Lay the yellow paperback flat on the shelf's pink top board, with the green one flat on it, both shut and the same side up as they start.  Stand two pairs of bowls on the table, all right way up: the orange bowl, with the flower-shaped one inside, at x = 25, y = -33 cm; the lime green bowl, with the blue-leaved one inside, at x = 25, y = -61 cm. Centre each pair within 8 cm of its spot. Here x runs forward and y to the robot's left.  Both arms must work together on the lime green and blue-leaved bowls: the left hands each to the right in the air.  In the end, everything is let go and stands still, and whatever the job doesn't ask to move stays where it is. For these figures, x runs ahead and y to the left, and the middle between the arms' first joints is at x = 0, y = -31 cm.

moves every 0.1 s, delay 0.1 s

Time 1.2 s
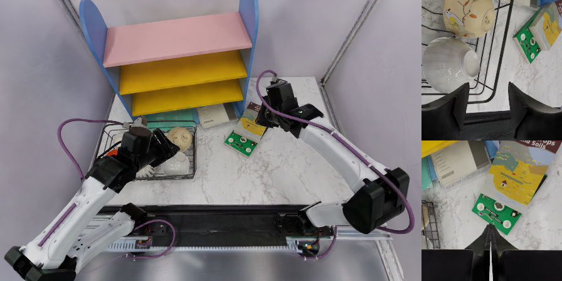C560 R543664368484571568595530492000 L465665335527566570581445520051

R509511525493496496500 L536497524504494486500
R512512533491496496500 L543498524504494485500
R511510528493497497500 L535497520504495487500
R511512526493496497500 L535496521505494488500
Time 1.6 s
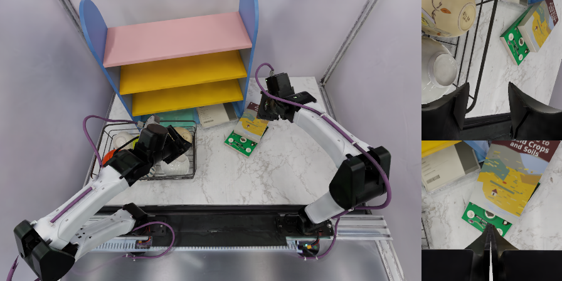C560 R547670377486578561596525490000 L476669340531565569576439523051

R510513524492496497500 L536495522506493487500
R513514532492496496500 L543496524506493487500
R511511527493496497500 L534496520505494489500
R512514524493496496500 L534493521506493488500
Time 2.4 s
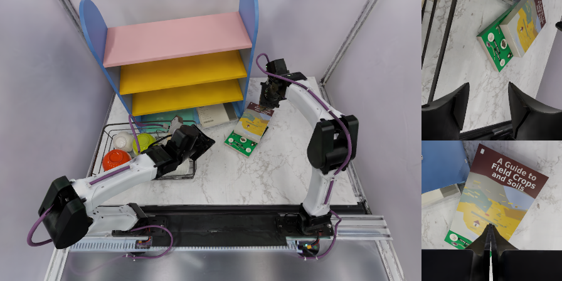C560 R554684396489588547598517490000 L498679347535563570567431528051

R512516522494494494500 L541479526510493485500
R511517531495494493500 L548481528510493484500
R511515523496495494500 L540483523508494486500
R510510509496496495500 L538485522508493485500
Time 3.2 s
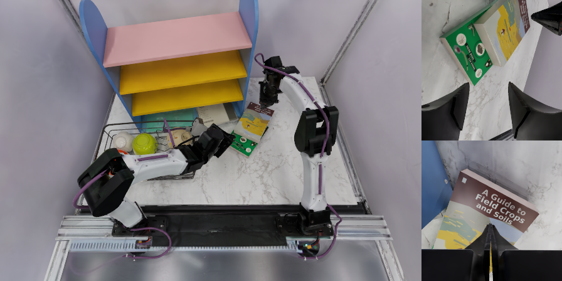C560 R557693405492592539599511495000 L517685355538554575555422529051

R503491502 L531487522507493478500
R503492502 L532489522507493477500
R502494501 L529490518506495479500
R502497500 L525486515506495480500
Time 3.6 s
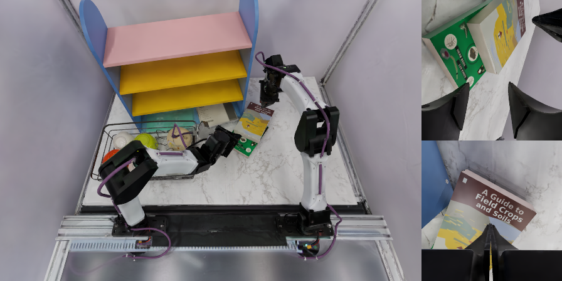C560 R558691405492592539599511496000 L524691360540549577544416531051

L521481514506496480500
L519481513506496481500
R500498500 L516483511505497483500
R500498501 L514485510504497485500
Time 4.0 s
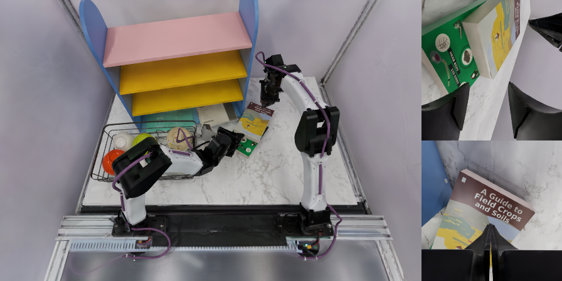C560 R558691405492592539599511496000 L528694362543543579532411531051

R500498501 L513485509504498486500
R500498501 L512486508503498487500
R500498501 L512488508503499487500
R500498501 L511487506503499489500
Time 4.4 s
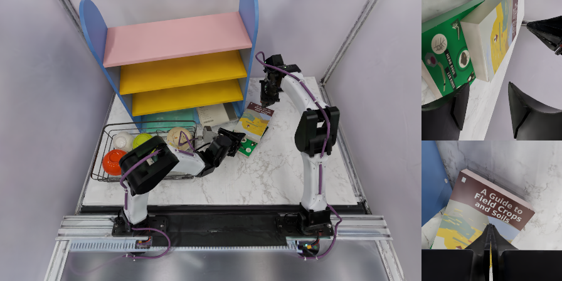C560 R558691405492592539599511496000 L530695364544540580527409531051

L510484506503499490500
L508482505503499492500
L508480505503500492500
L507481505503500493500
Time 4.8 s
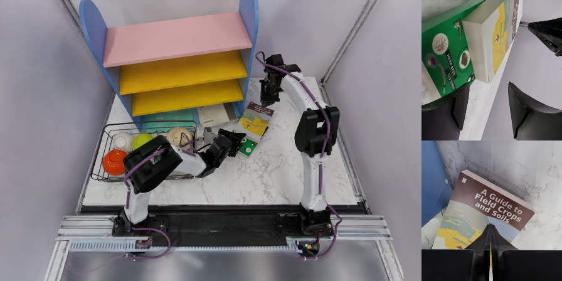C560 R558691405492592539599510496000 L531696364545539580523408532051

L507482505504500494500
L506483505503500494500
L504487503503500496500
L502493502
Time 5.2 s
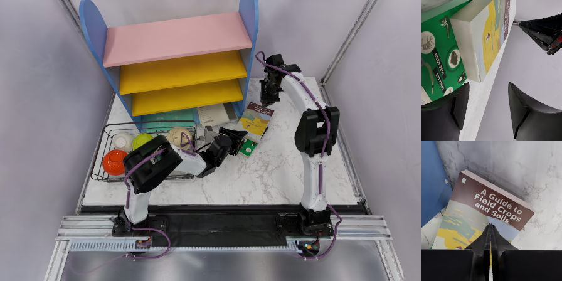C560 R558691405492592539599510496000 L532693365547535581519406530051

L500497500
hold
hold
hold
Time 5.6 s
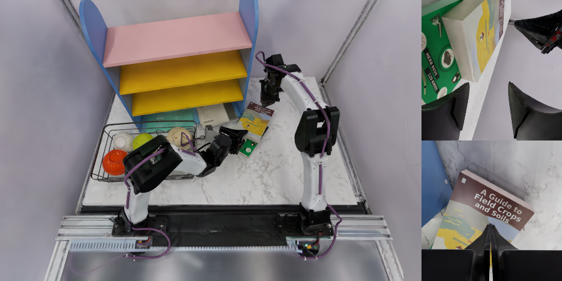C560 R558691405492592539599510496000 L533692365547534581517406529051

R502511499 L501502501
R503521499500501500500 L502503503
R503528498 L504504504
R504525499 L504505503
R504517504 L505510504499499501500
R504512508504501500500 L505513505
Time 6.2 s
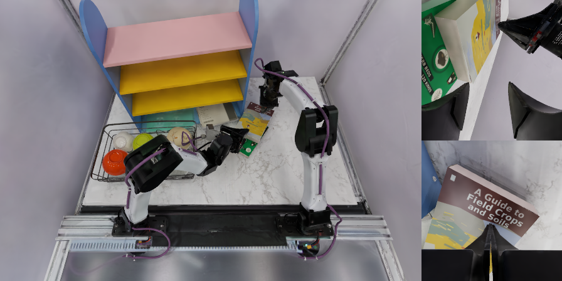C560 R558698403493593536599510495000 L534691366548533582517405528051

R503507507504501500500 L504512505
R503510505 L504511505
R503512503 L503510504
R503513503 L504509505
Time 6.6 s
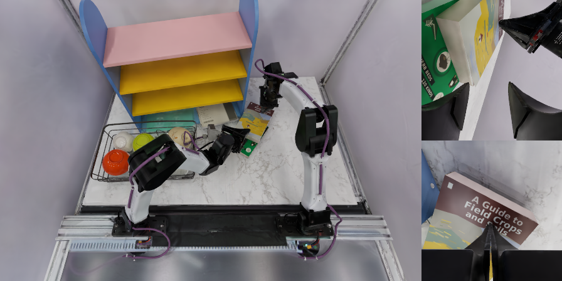C560 R559700405493592539599510495000 L535693367547533582517406528051

R504514502 L503510506
R504517502 L503511506
R504520501 L504511506
R503519500 L503510504
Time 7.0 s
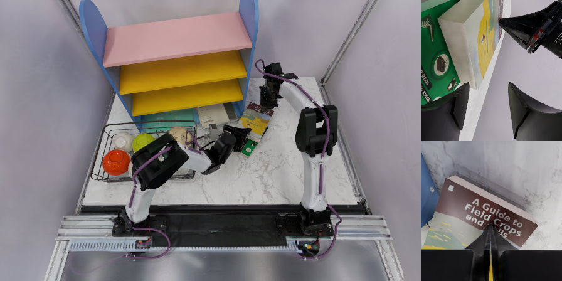C560 R559700406493591541599510495000 L537694369547533582517406528051

R503517499 L501508502
R503517498 L499507501
R503516498 L499507501
R503516497 L499506501
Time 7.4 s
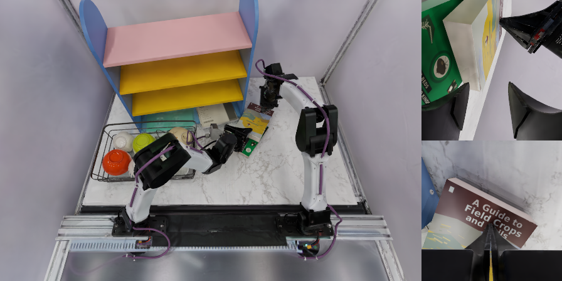C560 R559701406493591542599510494000 L538694369547533582517406528051

R503517497 L499506501
R502516497 L499506501
R501513496497499500500 L499504501
R500510495497499500500 L499502501
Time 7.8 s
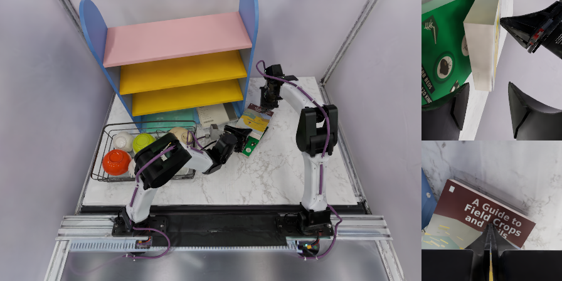C560 R560702407493590543599511494000 L538696369547534581518406529051

R500509495497499500500
R500509495497500500500
R499508495496500500500
R499508495496500500500
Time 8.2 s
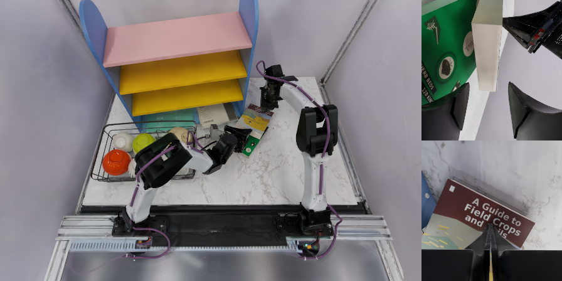C560 R560703407493590543599510495000 L538696369547534582518406529051

R499508495497500500500
R499507495497500500500
R499507495497500500500
R500507495497500500500
R500507496
R500507497
R499507497
R499507497
R499507496
R500507497
R499507497
R499507497
R499507497
R500507497
R500507497 L505504509500499500500
R499507497 L508506516
R499507497 L509508518
R499506497 L506513516
R500507497 L505514511498500502500
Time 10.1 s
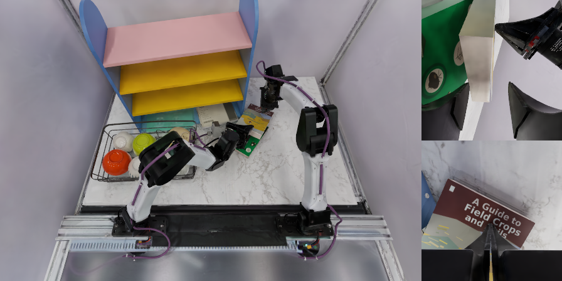C560 R560703407493590543599510495000 L540696374546532583515405528051

R499507495497500500500 L505513512498500502500
R499506494496500500500 L504513512498500503500
R498506492496499500500 L502511510498500503500
R497506491495499500500 L501511509498500503500
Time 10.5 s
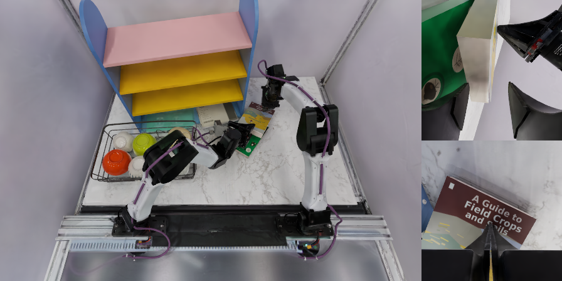C560 R562703409494589545599510493000 L542697377546532583515405528051

R496507489495499500500 L501511509
R496507489495499500500 L501511510
R495506488495499501500 L501511511
R495507488494499501500 L500511510
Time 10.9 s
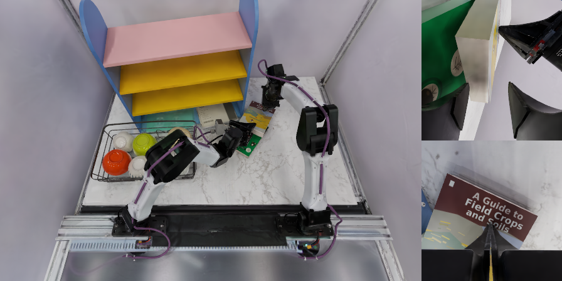C560 R562703410495589545599509493000 L543698378546533583515405529051

R494507487494499501500 L498510508
R494507486494498501500 L497509506
R494507486494498502500 L496508506
R494507486494498502500 L496509506499500502464
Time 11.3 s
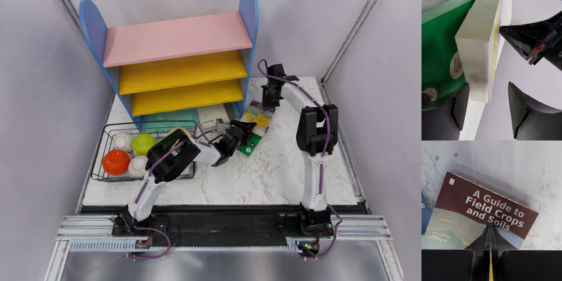C560 R563703410496589546599509493000 L544698379546533582515406529051

R494507486494498502500 L496509506499500502464
R494507486494498502500 L496505506500499501473
R494507486494498501500 L496500506501499501495
R494507485494498501500 L496500505
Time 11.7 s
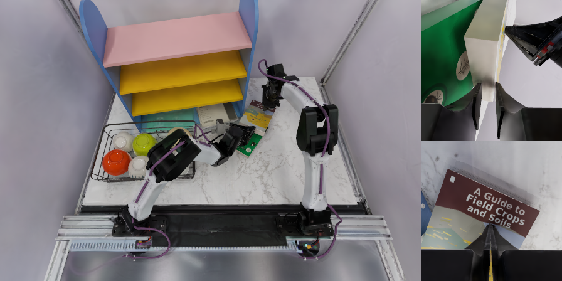C560 R563703410495589546599509493000 L544700379547535581517406530018

R494507486494499501500 L496500505
R494507485494498501500 L496500505
R494507486494498501500 L496501505
R494507485494498501500 L496500505
R494507485494498501500 L497500505
R494507485494498501500 L497500505
R494507485494498501500 L496501505
R494507485494498501500 L496500505
R494507485494499501500 L497500504
R494507485494498501500 L496501504
R494507485494498501500 L496501504
R494507485494498501500 L497500504
R494507485494499501500 L497500504
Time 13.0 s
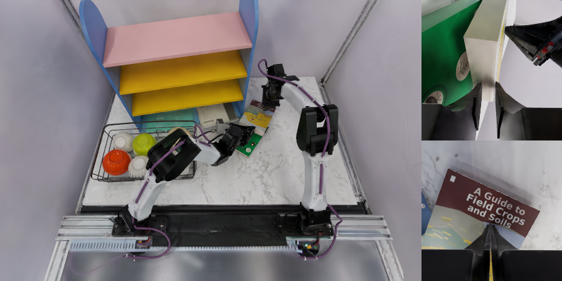C560 R563703410495589546599509493000 L544700379547535581517406530017

R494507485494499501500 L497501504
R494507485494498501500 L497500503
R494507485493498501500 L497501502
R494507485493498502500 L498500502
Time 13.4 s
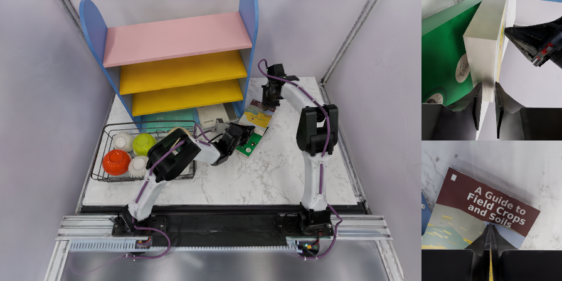C560 R563702410496589546599509493000 L544700380547534581518406530017

R494507485493498502500 L498501502
R494507485493498502500 L498501502
R493507485493498502500 L498500502
R493507485493498502500 L498500502
R494507485493498501500 L498500501
R494507485493498502500 L498500501
R494507485493498502500 L498500501
R494507485493498501500 L498500501
R493507485493498502500
R494507485493498502500 L498501501500499500540
R493507485493498502500 L499500501500499500540
R494507485493498501500 L500502499500500500532
R494507485493499502500 L507502491499504500500
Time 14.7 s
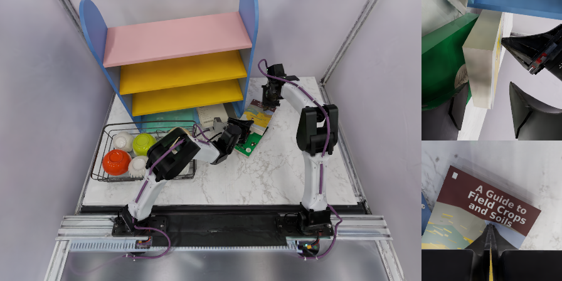C560 R563702410495589546599509493000 L540700383541533585516406529055

R493507485493498502500 L514501484498507499500
R494507485493498501500 L516499483499507499500
R494507485494498501500 L514500485499507499500
R494507485494499502500 L510499488499505499500
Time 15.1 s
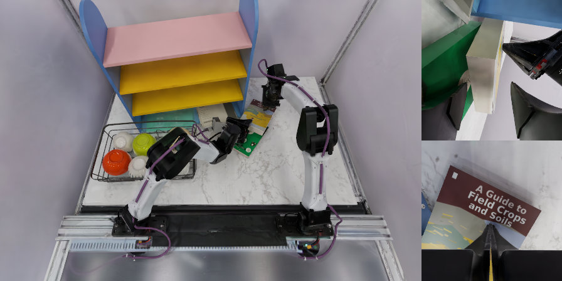C560 R563702410495589546599509493000 L541701382542534584517406529058

R494507485493498502500 L506500498499503499500
R493507485493498502500 L504500505
R493507485493499502500 L505500511
R493507485493499502500 L506500515
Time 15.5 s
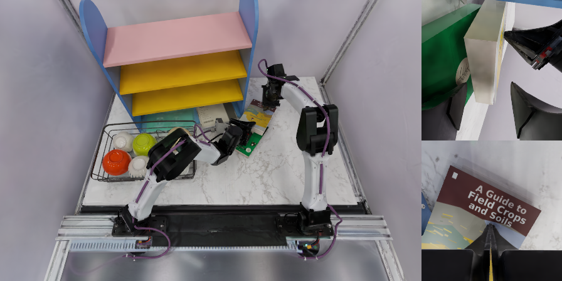C560 R563702410495589546599509493000 L544700381546534582517406529058

R494507485493498502500 L503503513
R494507485493498501500 L501505512
R494507485493498501500 L500504512
R493507485493499502500 L501504514
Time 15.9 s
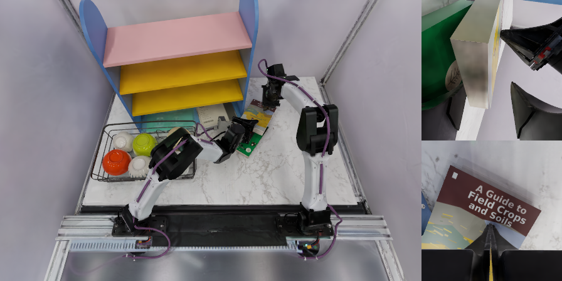C560 R563702410495589546599509493000 L547700383547533582516406529058

R494507485494499502500 L499504513
R494507485494498501500 L498503514
R494507485494498501500 L498503515
R494507485493498501500 L498503515
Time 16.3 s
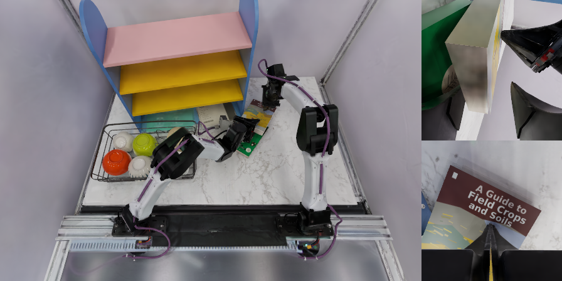C560 R563702410495589546599509493000 L548701384547534581517406529058

R493507485493499502500 L497503513
R494507485494499502500 L495502511
R494507485494498501500 L495501509
R494507485493498501500 L495501509
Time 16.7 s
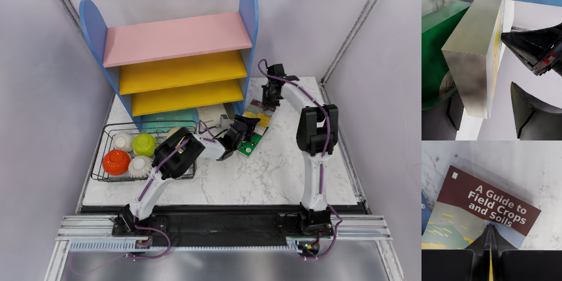C560 R563702410495589546599509493000 L549701385547534581517406529058

R494507485493498501500 L494501509
R494507485494499502500 L495501508
R494507485494498502500 L495501506
R494507485494498501500 L497500504
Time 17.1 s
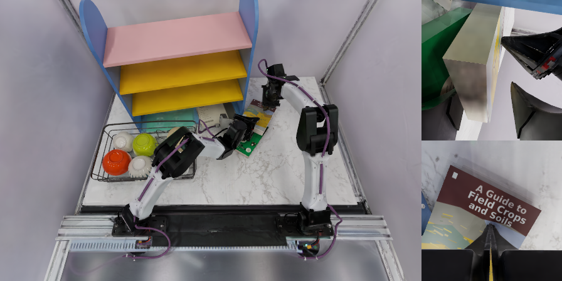C560 R563702410495589546599509493000 L548701387546534582517406530058

R494507485493499501500
R494507485494499501500
R494507485494498501500
R494507485494498501500
R494507485494499502500
R494507485494499501500 L500500500500500500460
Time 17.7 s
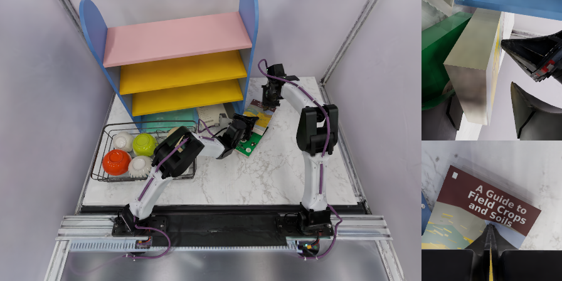C560 R563702410495589546599509493000 L548701388546534582517406530058

R494507485493499501500 L500500500500500500460
R494507485493498501500 L501497500501500499467
R494508484493498501500 L502492501502500499482
R494508484493498501500 L501492501502500499481
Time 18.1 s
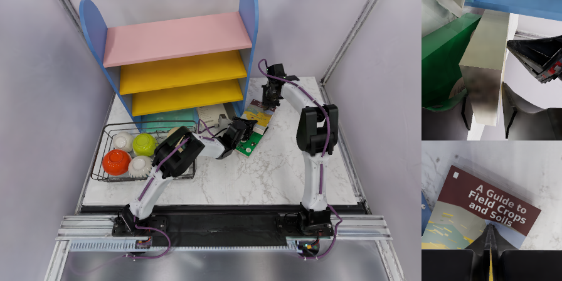C560 R563702411495588546599509493000 L547703387545536581518407532034

R494508484493498501500 L502492501502500499481
R497493484494502504500 L501492501
R500478484494506506500 L502492501
R503465484495510508500 L502492501
R507444485496515510500 L505481498505500497490
R512424493501519512500 L507470495509500495490
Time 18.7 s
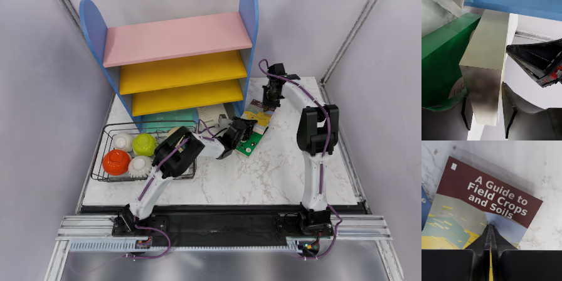C560 R563701406494592539598512487000 L547703387545536582518407531034

R509426501506516509500 L507471495508500495490
R513412513513518510500 L507464492509500494483
R510423517515514507500 L506470491507501496485
R507429520517511505500 L506471491507501496485
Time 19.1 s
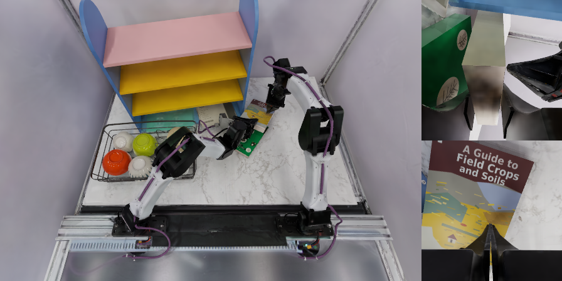C560 R564694401493595530595515474000 L548701388544532584516405527030

R510418521519513506500 L509459489509502493485
R508427519518511505500 L508459490509502493490
R508430522520510504500 L508460490508503493490
R507444521518507503500 L511450480508503492490
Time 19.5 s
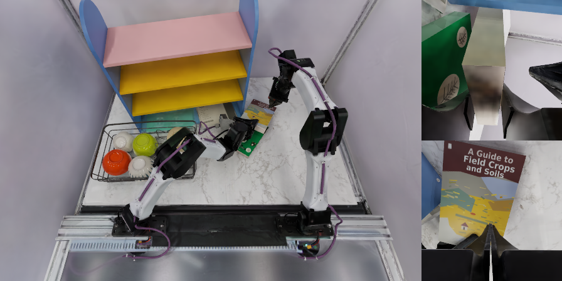C560 R565685401492595531592519467000 L548701387543531585517405526030

R505453517517505502500 L513441470509503491490
R505452519518504502500 L514441470509503491490
R505452522519504502500 L515439462506504491490
R505453521518503501500 L513440459504503492490
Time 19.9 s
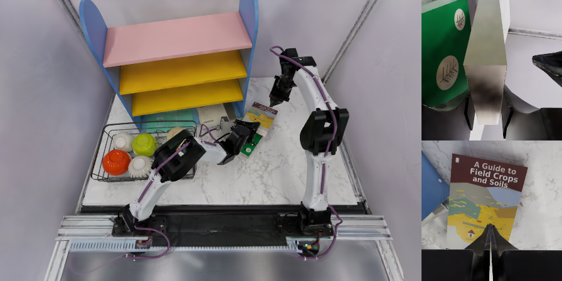C560 R566684401492595531591520464000 L550698381544530585519405524030

R503457520517503501500 L507440455502501493490
R501466516514501501500 L506439464502499491490
R500481511509501500500 L503435465502498490490
R501496506504500499500 L499435466502496489490
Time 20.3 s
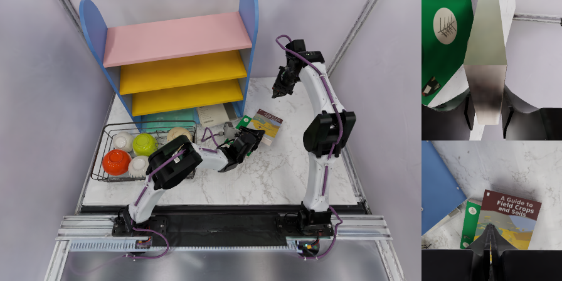C560 R567671405491588546590527466000 L553693367546534582525407525030

R501506503 L493436463501494491490
R501510500 L495440470502495490490
R501510499497500499500 L493436472503494489490
R501510498497500499500 L488435474503493489490
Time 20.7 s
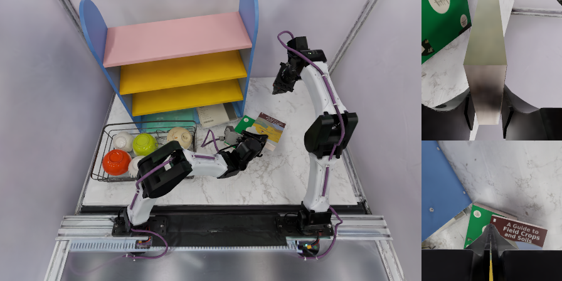C560 R567670406491587548590528466000 L552686358543536583527407526030

R501510498497500499500 L481435473503491490490
R501510498497500499500 L483440477503492490490
R500510498497500499500 L482436480505491489490
R500509498497500500500 L478437483505490489490
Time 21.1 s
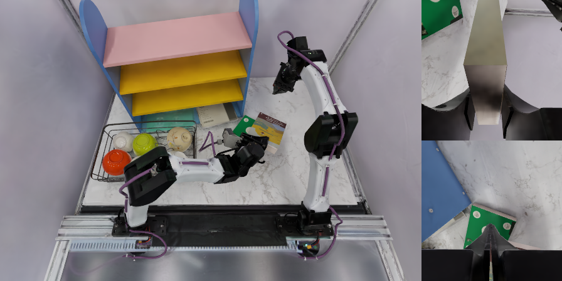C560 R567670406492587548590527466000 L549676350540535585526407526030

R500509498497500500500 L473437483505489491490
R500507498 L475443485505490491490
R499504498 L473440487506490490490
R499501498 L471440489507489490490
